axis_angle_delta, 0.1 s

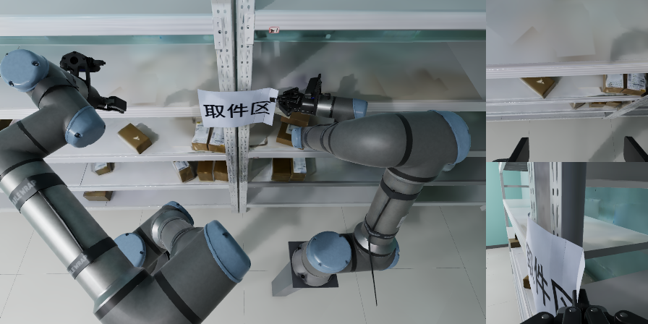R 540 -165 402, 38 90 -21, 92 -38 2, 3. L 372 354 535, 47 0 -88, -3 -100 -1, 88. Camera -166 -34 1143, 50 -2 -86, -2 -100 1

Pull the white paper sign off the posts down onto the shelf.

right position: -1.1 -0.8 0.3; rotation: 0.00 0.03 -1.00 1.5; gripper: 0.0
